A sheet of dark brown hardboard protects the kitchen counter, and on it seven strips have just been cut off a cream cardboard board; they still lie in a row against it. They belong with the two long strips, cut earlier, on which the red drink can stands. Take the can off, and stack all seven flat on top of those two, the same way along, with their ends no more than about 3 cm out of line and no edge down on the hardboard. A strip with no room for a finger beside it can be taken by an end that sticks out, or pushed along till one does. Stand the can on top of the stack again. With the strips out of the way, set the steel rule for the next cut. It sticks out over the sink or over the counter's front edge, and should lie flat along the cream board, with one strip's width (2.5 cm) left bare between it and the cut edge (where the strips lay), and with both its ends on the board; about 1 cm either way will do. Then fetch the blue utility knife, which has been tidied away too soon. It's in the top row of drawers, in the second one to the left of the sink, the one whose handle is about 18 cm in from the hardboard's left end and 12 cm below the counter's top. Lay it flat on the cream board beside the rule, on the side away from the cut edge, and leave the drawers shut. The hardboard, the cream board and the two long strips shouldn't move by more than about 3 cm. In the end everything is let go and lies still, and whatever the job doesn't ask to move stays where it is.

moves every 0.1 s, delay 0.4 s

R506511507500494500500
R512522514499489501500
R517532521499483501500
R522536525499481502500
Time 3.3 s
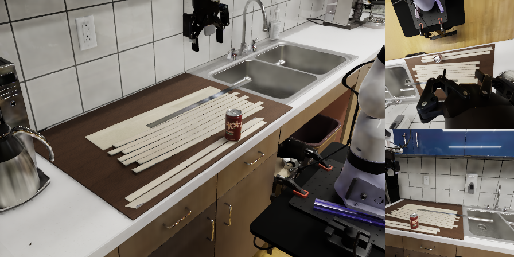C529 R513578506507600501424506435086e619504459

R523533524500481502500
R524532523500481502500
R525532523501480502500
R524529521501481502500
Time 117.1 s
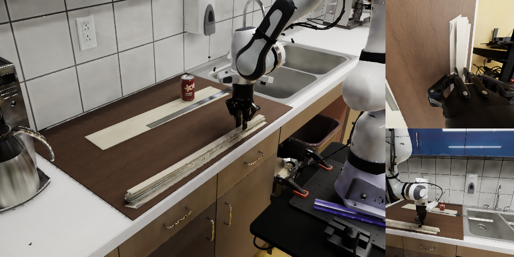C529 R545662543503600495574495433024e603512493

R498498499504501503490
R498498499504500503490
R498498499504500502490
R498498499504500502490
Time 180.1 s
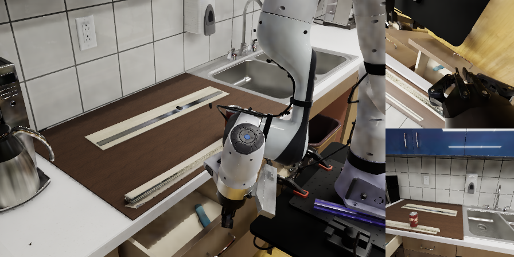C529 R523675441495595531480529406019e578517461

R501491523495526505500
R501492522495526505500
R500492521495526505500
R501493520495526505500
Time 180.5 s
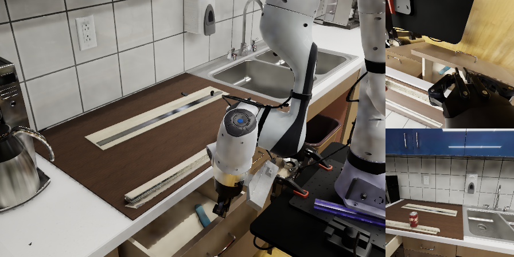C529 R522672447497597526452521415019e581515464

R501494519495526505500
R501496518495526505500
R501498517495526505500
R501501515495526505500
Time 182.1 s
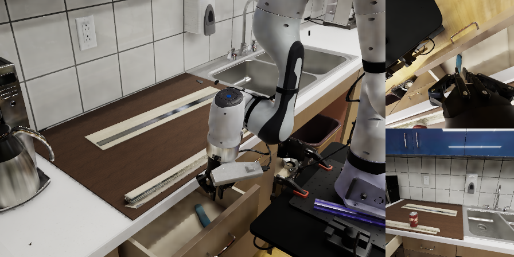C529 R519678466495599512406500466019e578518472

R495512500
R495509500
R496507499
R496505499
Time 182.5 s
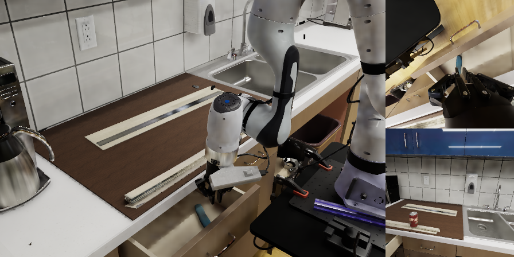C529 R518681466496599512406500466019e574520472

R496504499
R496504499
R497504499
R498503500
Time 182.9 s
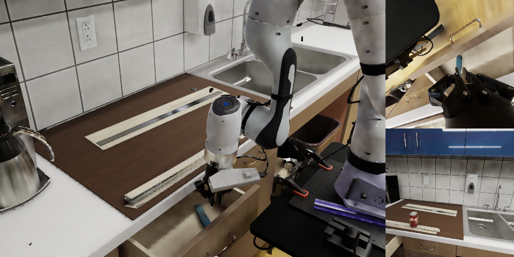C529 R518683467496599512406500466019e573521472

R500502501
hold
hold
hold
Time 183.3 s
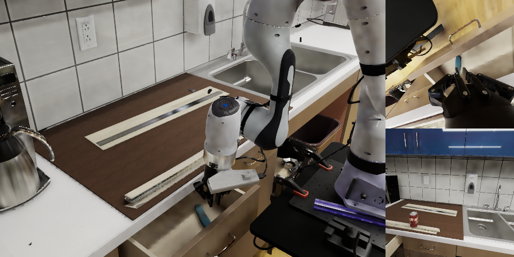C529 R517684466495599512406500466019e572522472

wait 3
R499510501498498499530
R498522502496496498530
R496535502493493497528
R494544502490491496519
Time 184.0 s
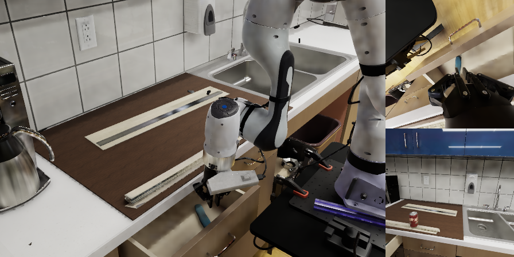C529 R517684466496599512406500466019e571523472

R493537501491492498511
R492536499490493498500
R492532495490493499500
R491526493491494500500
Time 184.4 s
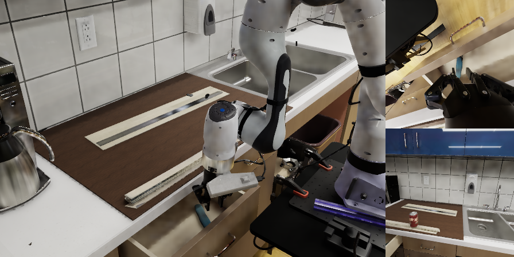C529 R517690468498599511407503462048e567527474

R492523493492496500500
R492520494494497501500
R493517493495498501500
R493512494495498502500
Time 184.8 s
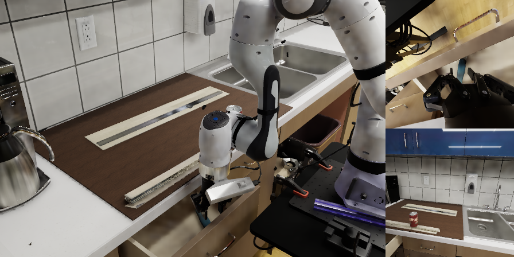C529 R517699469501600506409503458050e561534479

R494511495496498502500
R495510496496498502500
R495511497497498502500
R496512497497498502500
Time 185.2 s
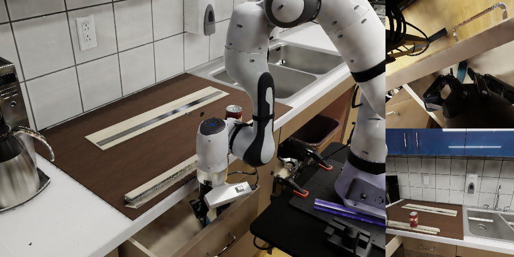C529 R516705469502600503410503456050e558539482

R496511497497498502500
R496509497497498502500
R496506497498499502500
R495503497498499502500
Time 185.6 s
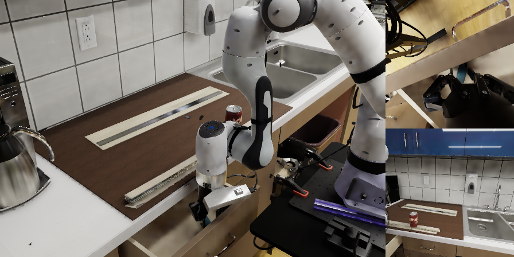C529 R515707469502600502410502456050e556542482

R496501496498499502500
R496501496497499502500
R497501496497499502500
R498501498
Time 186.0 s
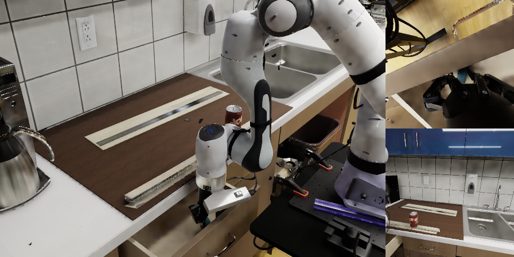C529 R515709469502600502410502456050e555543481

hold
hold
hold
hold
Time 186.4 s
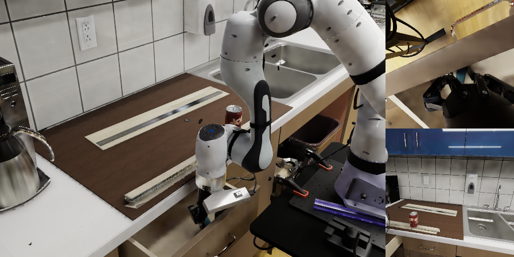C529 R514709468501600501410501456050e555544481

hold
hold
hold
hold
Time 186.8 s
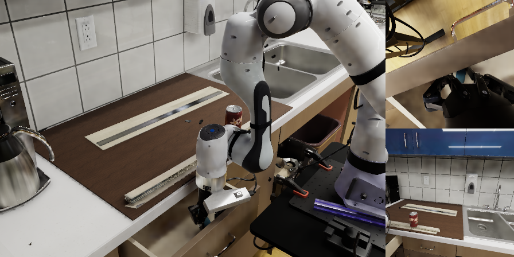C529 R514709468500600500411500455050e554544481

hold
hold
R500500498
R500500498
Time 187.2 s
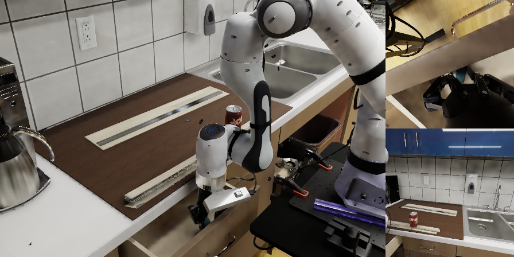C529 R514709468500600500411500455050e554544482

R500489498500503499500
R500478498500505499500
R501476496501508499500
R505476496502509499500
R508486497503507498500
R510495498503505497500
R509502499503504497500
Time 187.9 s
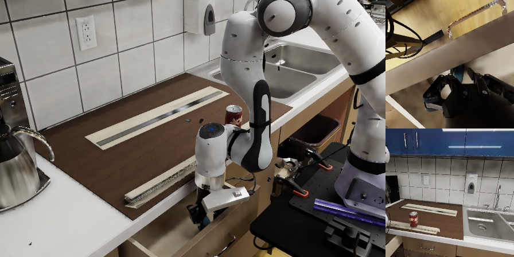C529 R512707467499600497409498458050e555543483

R508503501503504497500
R507505502503504498500
R506507503503503498500
R504509503503503498500
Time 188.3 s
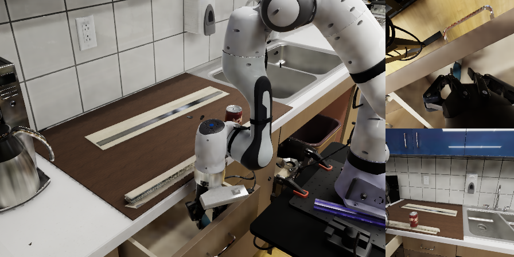C529 R512705466498600497408497460050e556542483

R502510502503503499500
R499509502502503499500
R498507501502503500500
R498504501502503500500
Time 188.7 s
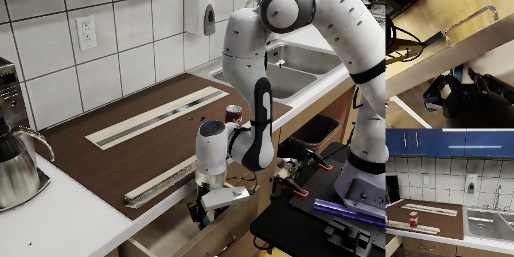C529 R514707466500600498408499460050e556542482

R498503501502503500500
R498501501502503500500
R498501501502503500500
hold
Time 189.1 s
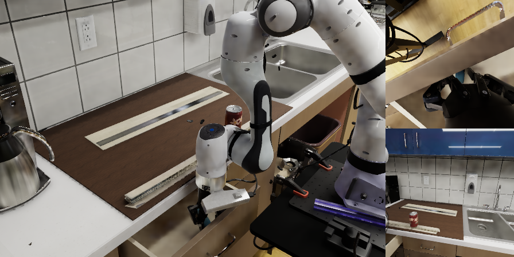C529 R514709466500600498408499461050e555544481

hold
hold
hold
hold
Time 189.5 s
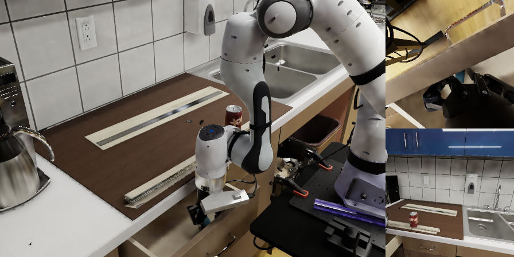C529 R514709466500600499408500462050e554544480

hold
hold
hold
hold
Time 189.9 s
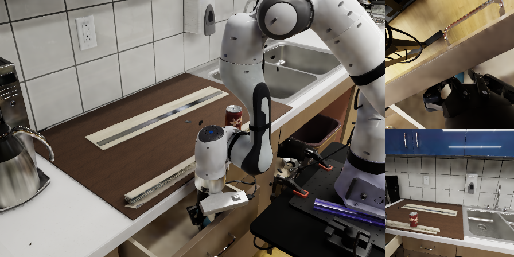C529 R514709466500600500407500463050e554544479

R501500500499500500460
R501500500499500500460
R501500500499500500460
R501500499499500500462
R501500499500499500470
R501500499500499500472
R501500499500499500472
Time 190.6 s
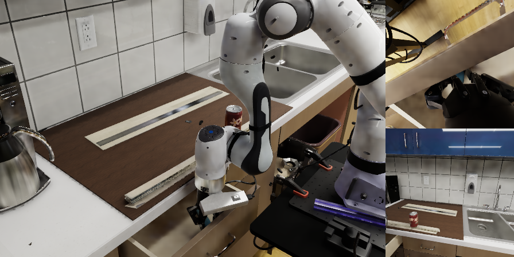C529 R514709466500600500407500463029e554544479

R501500499500499500472
hold
hold
hold
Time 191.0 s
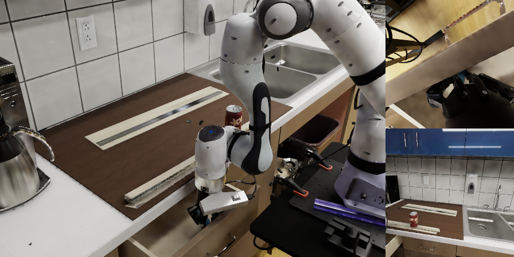C529 R514709466500600500407500463028e554544479

hold
R501488499
R501475499
R502462499
R503450502
R505443506
R507440508503501498490
R508442507501501496490
R509446505500500494490
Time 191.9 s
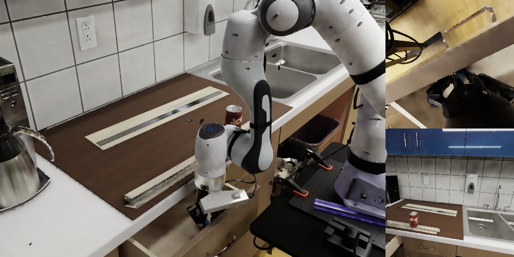C529 R512705464499600497407498462028e557540481

R509455504495500488490
R509464503491499483490
R509470496487497481490
R507474489485495482490
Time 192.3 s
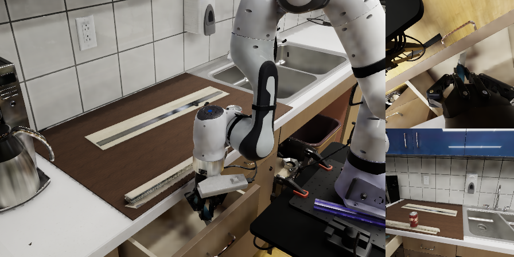C529 R511690463500600496407498463028e566531486

R509479475484491485490
R512483464484488487490
R514481459484486488490
R513477460484484489490
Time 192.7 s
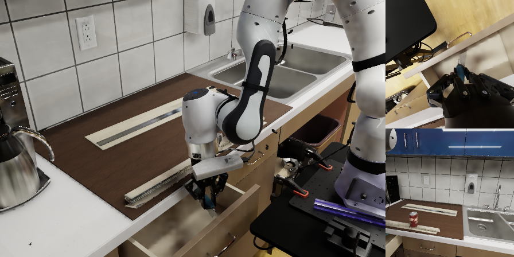C529 R514681463516598485408509461028e574527493

R506465470490482496490
R500454480496481504490
R496446491501481509490
R497441502505480512490
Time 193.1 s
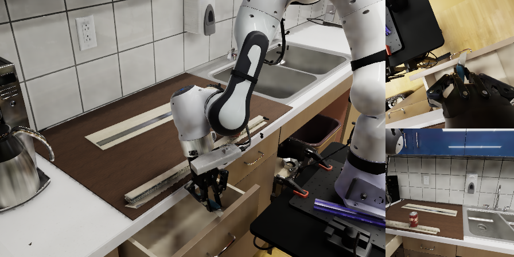C529 R518676451529592474416511447028e575528497

R497445518508479513490
R497451531509479513490
R494466543509481510490
R492478550508483507490
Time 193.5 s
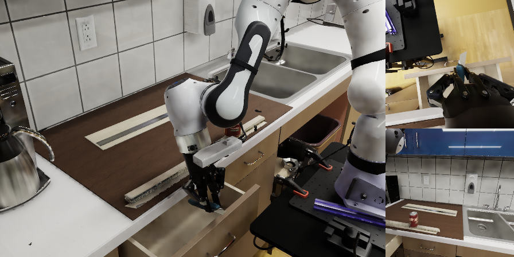C529 R515666444526592472426501433028e578526497

R493487546507486504490
R490493546506486503490
R486496548506486503490
R485497546505487503490
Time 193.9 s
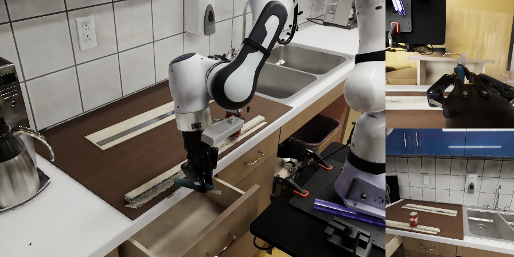C529 R510654449516597480441493419028e588517491

R484498547504487503490
R483499548504487503490
R484500544503488503490
R484500545502488502490
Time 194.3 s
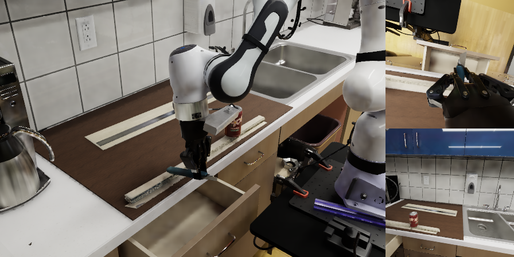C529 R506653461513598486453493412028e590516491

R484500547502488501490
R483499550502487501490
R485499553502487500490
R486499554502487500490
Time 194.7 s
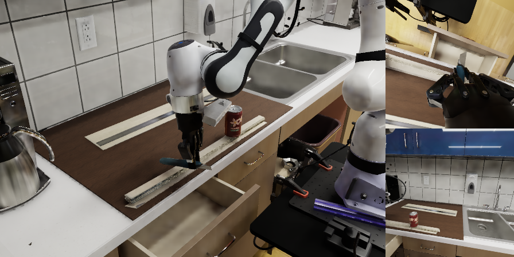C529 R502653474509599490465494406028e590517494

R488499554502487499490
R491498540502490498490
R492498540502490498490
R491497543502488499490
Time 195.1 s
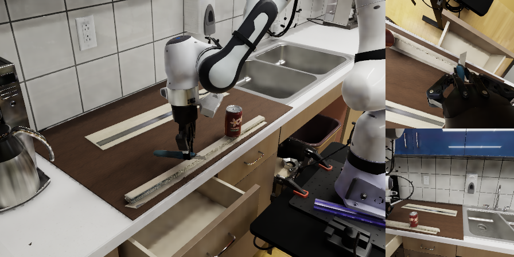C529 R498654487507599491477493403028e590520499

R491497550502487499490
R493497542502490499490
R493497543502490498490
R492498545502489498490
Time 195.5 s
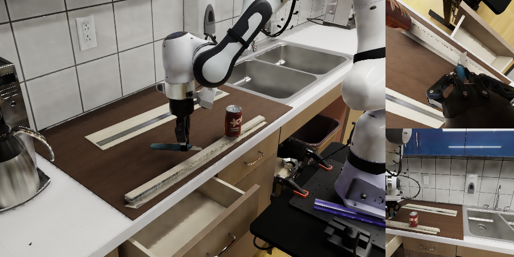C529 R495654499506600492488493401028e590523504

R491497550503488499490
R493497541502491499490
R493498543502490499490
R493498545502489498490
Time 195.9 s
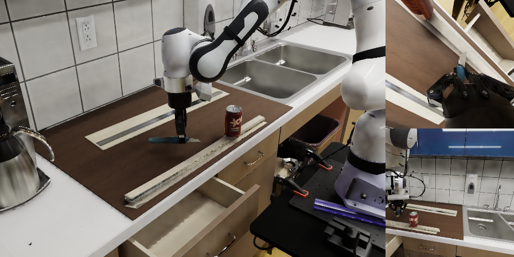C529 R493654512506600494501494400028e590526509

R491497551502488498490
R492497541502491498490
R492498543502490499490
R492498545502489499490
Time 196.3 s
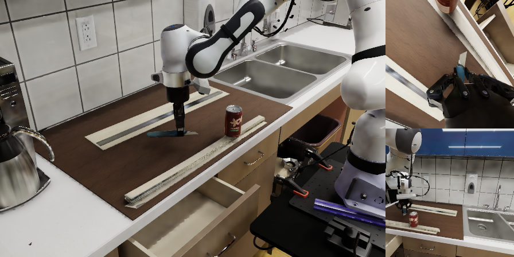C529 R491655522504600495510494401028e590529512

R492498551502488499490
R493497542502491498490
R493497544502491499490
R492498546502489499490
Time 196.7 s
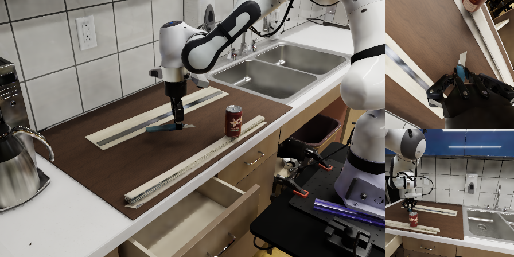C529 R489655533504600496521495402028e589532516

R491497551502488499490
R493497542502491498490
R492498543502491498490
R491498545502489498490
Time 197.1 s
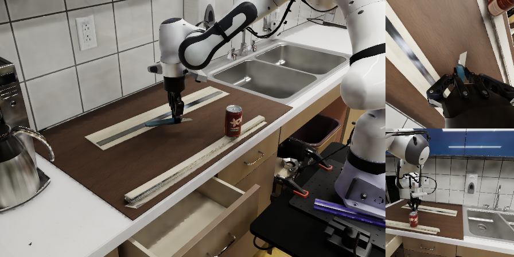C529 R487655545502600497531496405028e589537520

R490498551502488499490
R492498542502491498490
R491498543502491498490
R490498545502489498490
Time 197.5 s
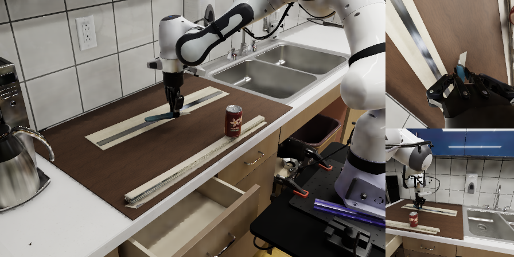C529 R485655556501600498541498409028e588542523

R488497550502488499490
R490497541502491498490
R490499543502491498490
R490500545502489498490
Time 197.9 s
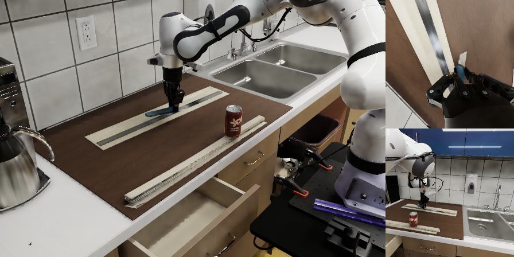C529 R483656569500600498552499415028e587548526

R489499549502488499490
R491499539502492498490
R492505534502494498490
R493510528502494498490
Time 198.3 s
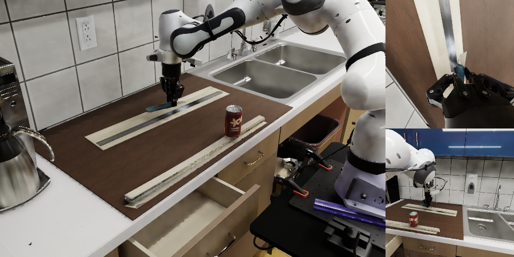C529 R481656579499600499560500420028e584554528

R493511525502495498490
R495513519502497498490
R497512515502499497490
R499509511502500497490
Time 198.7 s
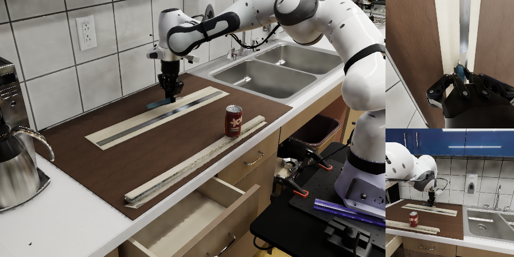C529 R479658590497600499568501427028e580563529

R499505510502500497490
R500501509502500497490
R500500509502500497490
R501500508502500497490
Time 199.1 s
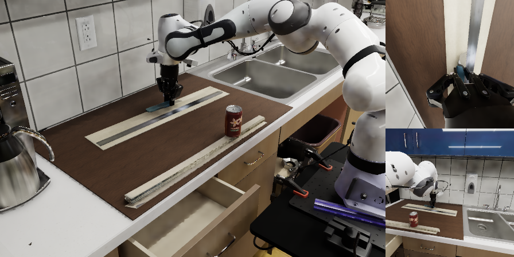C529 R477663593497600499570501428028e577569529

R502500507502500497490
R502501507503500497490
R501501507503500497490
R501499507503500497490
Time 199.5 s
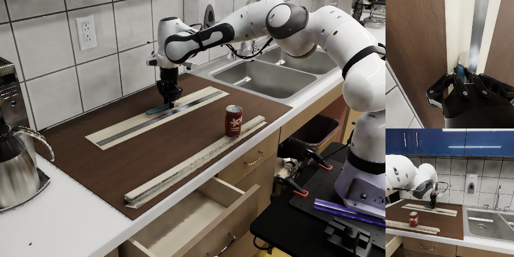C529 R477666593497600499570501428028e576572529

R501499507503500497490
R501500507503500497490
R501500507502500497490
R501500507502500497490
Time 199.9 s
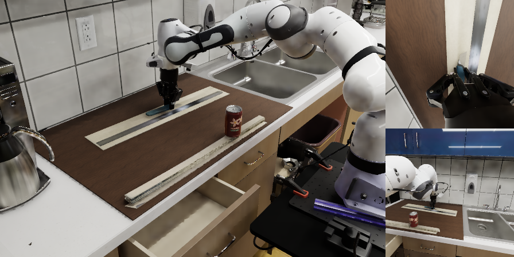C529 R477667593497600499570501429028e576572529

R501500506502500498490
R502500505
R502500504
R502500503
R502500502
R502500501
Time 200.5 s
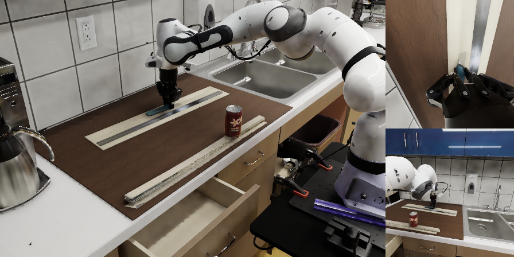C529 R477667594498600500570501429028e575573528

hold
hold
hold
R501500500500500499514
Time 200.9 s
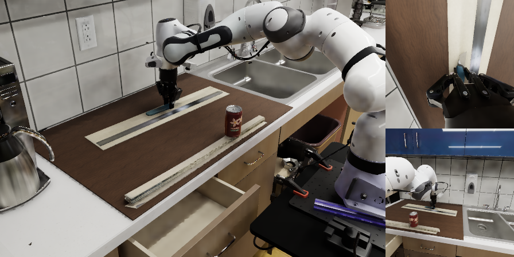C529 R477667595499600501570501429028e574573528

R501500500500500500511
R501500499500500500511
R499499499500500500505
R498498498
R498498498
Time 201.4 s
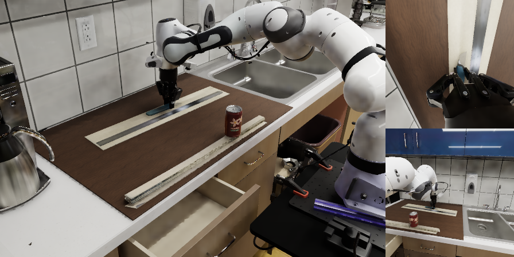C529 R477667595499600501570501429031e574574528

R498498498
R498498498
R498498498
R498498498
R499498499
R500483500500503500500
R501468500500506499500
